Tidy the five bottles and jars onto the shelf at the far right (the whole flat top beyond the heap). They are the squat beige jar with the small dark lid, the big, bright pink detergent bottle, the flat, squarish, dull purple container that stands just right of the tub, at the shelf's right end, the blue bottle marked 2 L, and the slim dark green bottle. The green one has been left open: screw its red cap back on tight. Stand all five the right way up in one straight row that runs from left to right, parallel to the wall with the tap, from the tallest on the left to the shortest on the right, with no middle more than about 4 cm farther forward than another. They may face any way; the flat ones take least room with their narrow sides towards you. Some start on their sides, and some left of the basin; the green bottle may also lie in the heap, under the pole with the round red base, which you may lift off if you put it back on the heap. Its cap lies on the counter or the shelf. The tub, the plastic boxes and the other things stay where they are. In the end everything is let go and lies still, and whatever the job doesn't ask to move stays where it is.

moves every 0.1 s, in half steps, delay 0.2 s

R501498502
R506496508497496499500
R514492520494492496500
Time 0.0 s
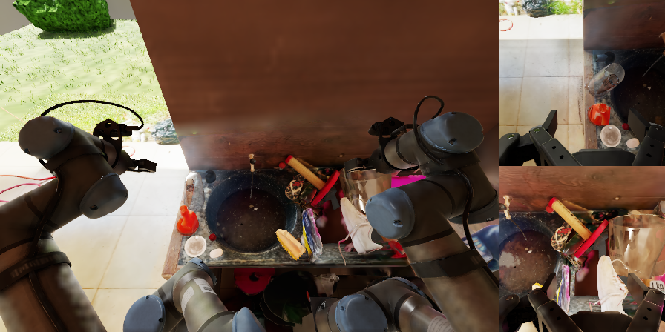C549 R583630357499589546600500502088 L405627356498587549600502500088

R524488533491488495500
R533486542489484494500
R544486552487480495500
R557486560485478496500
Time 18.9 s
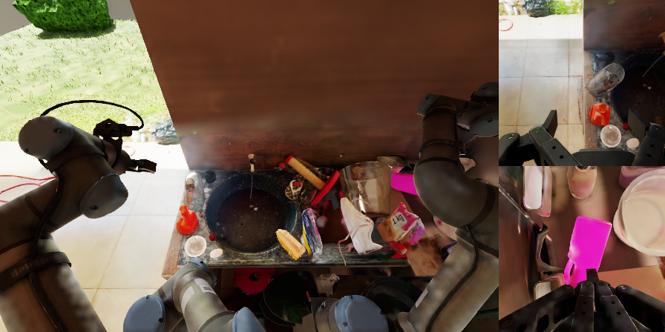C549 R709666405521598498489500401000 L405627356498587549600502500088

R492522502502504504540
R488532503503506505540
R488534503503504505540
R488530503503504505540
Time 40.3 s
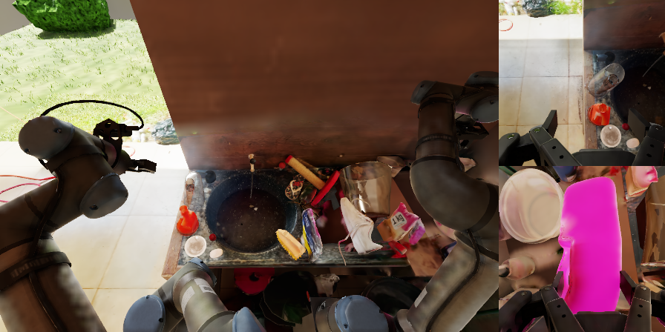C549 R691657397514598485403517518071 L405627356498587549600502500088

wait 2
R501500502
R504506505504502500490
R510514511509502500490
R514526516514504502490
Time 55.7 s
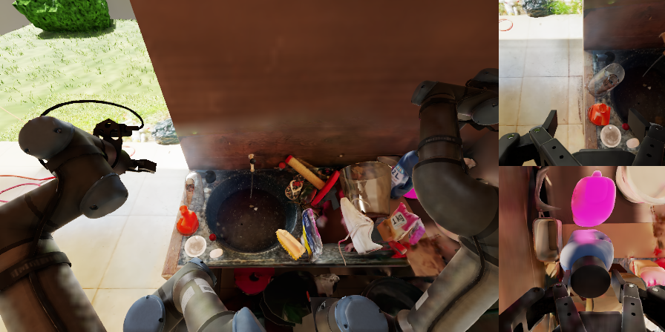C549 R678655403500600500500500400053 L405627356498587549600502500088

R500506500
R500506500
R500504500
hold
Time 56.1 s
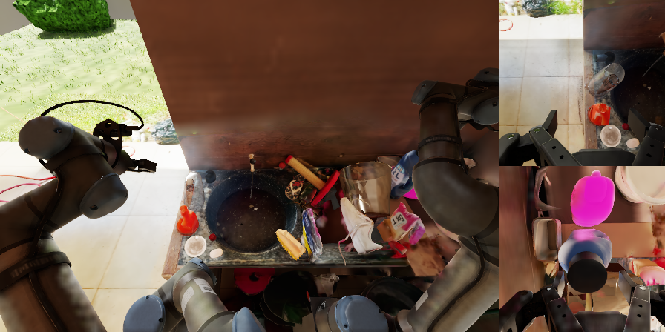C549 R678654403500600500500500400071 L405627356498587549600502500088

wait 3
R500464500
R500428500
R513394481513500490500
R528390460526500479500
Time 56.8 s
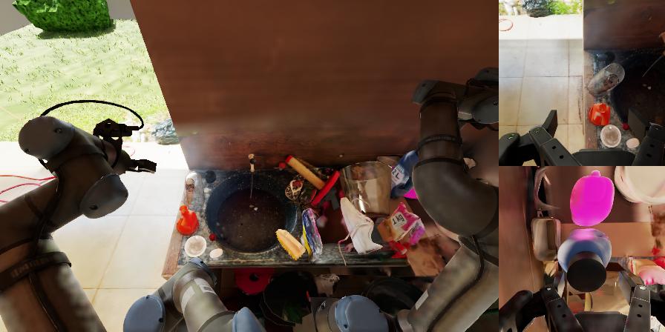C549 R678652403500600499500499400071 L405627356498587549600502500088

R522426463521454479486
R511464481504410485486
R499498498490378487486
R500498500490380487500
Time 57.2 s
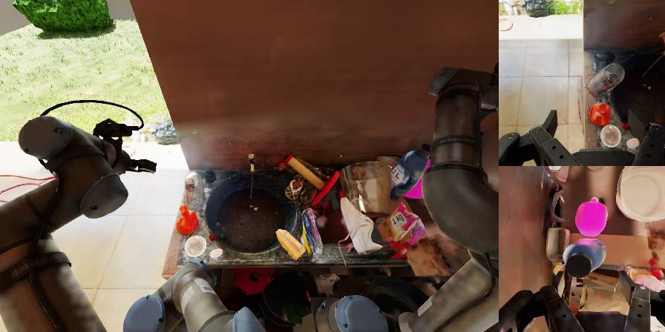C549 R681636398509599511516509402064 L405627356498587549600502500088

R500498500490380487500
R500498500490378487500
R498498501490378487500
R498500501490378487500
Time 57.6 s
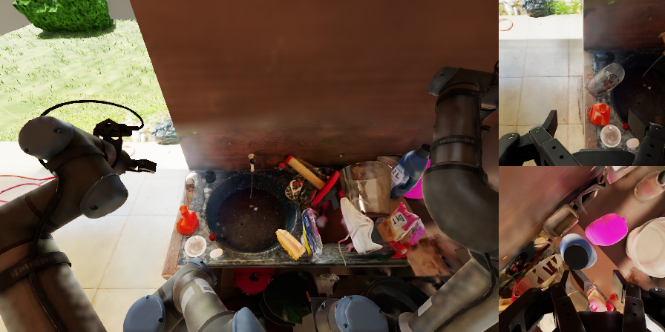C549 R681636398509599510581499441057 L405627356498587549600502500088

R498500501494424492500
R500500500498468496500
hold
hold
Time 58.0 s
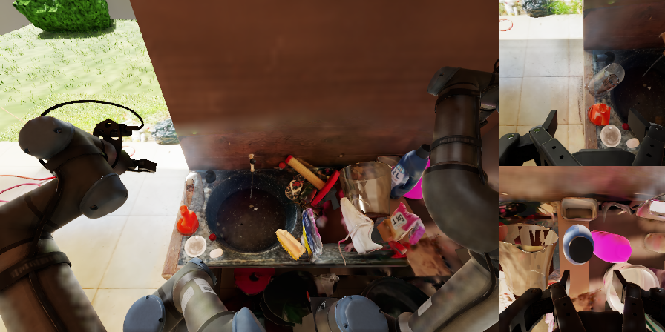C549 R681636398509599510600491500057 L405627356498587549600502500088

R499496498
R499496498
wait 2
R514508498
R556534492503500505500
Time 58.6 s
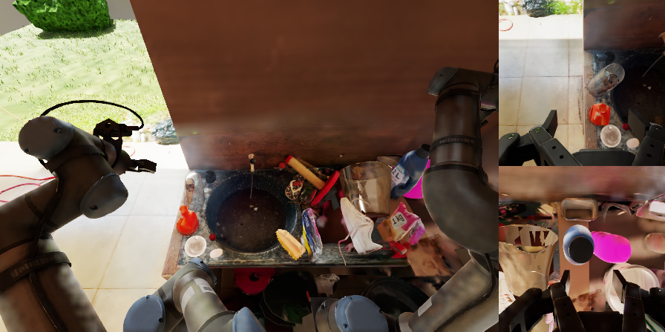C549 R681636398509599511600491500057 L405627356498587549600502500088

R616574479507498510500
R675614458514496516500
R717642427520496515500
R744662390525496515500
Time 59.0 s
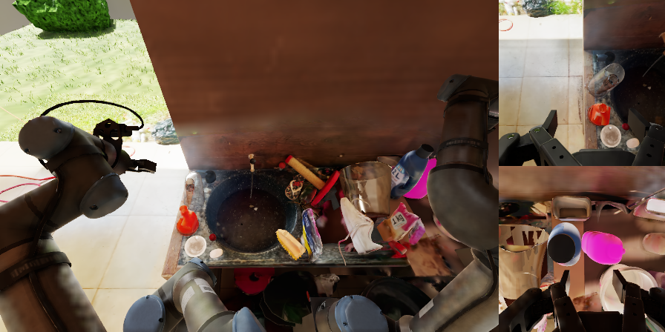C549 R694644395505599514600495500057 L405627356498587549600502500088

R660610418517498508500
R661614396519498507500
R671626365523498502500
R650610377521498501500
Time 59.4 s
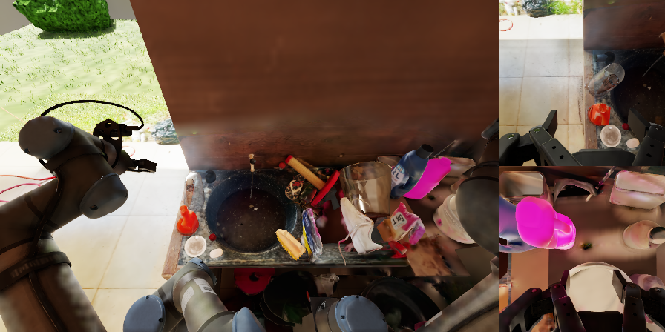C549 R729667380497597526600503502057 L405627356498587549600502500088

R623600376520498500500
R613600370519498498500
R629614338522500496500
R577572395515500495500
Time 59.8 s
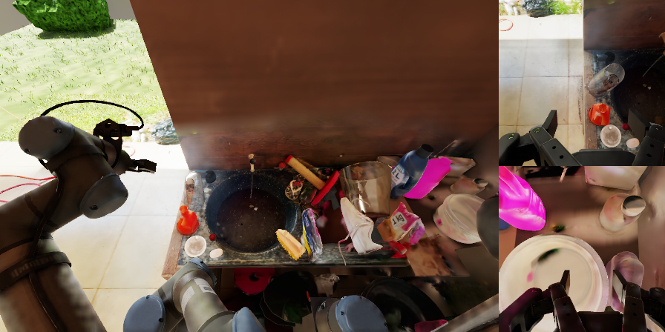C549 R756686357496592539600503504057 L405627356498587549600502500088

R532534454505500497500
R508512489
R500506500
R501504502
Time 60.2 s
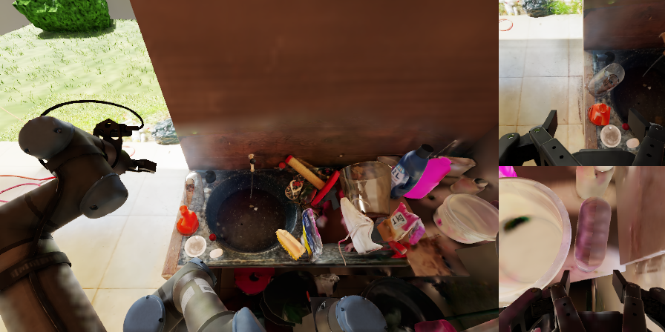C549 R770698339498588547600500504057 L405627356498587549600502500088

R501504502
R501504502
R498504501
hold
hold
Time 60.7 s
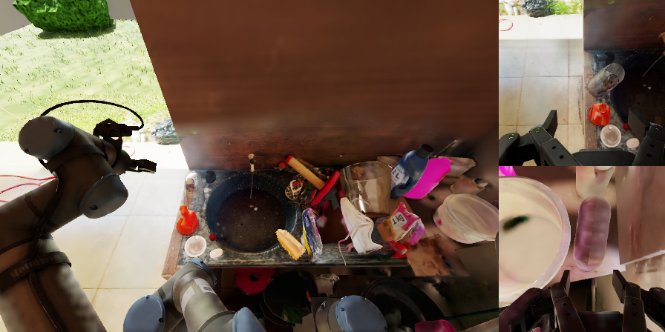C549 R770699339498588547600500504057 L405627356498587549600502500088

hold
hold
R500508509500502500500
R499518516
R497520517500504500500
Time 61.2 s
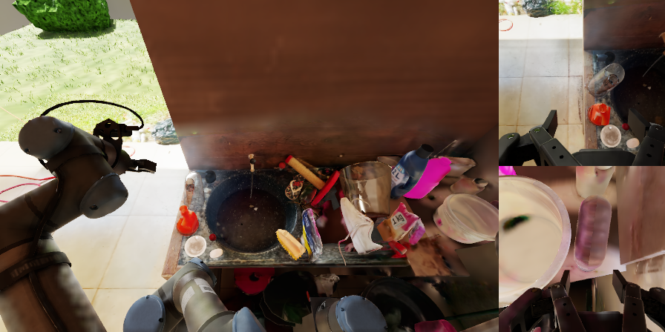C549 R770699339498589547600500504057 L405627356498587549600502500088

R497524512
R499526512
R501526515
R499532516
